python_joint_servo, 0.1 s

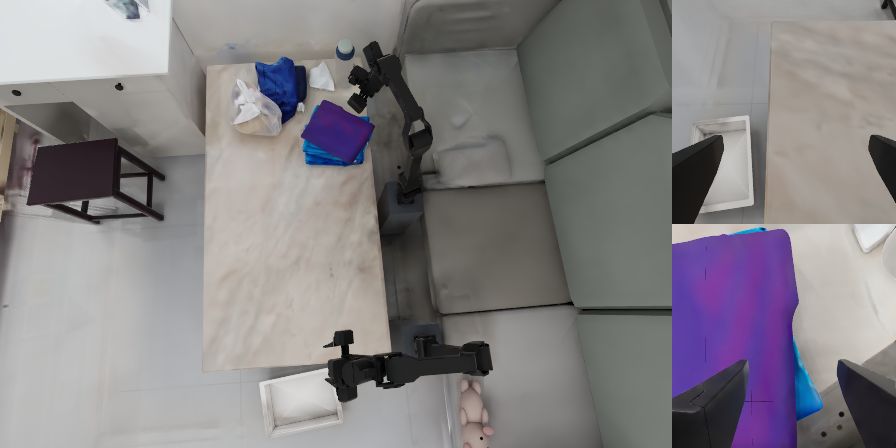R joints -71 102 100 -74 -20 -31, 180 -626 198, 40 -11 -91, -57 -81 -15, 51. L joints 0 71 73 -45 0 0, 353 288 265, 74 -1 -67, -1 -100 0, 86. Camera 321 119 1363, -2 -22 -97, -100 7 0
right.servo_j([-1.234, 1.774, 1.753, -1.295, -0.343, -0.536])
right.gripper.move(0.051)
left.servo_j([-0.001, 1.233, 1.276, -0.778, 0.005, 0.005])
left.gripper.move(0.086)

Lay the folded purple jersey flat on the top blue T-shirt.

finish()
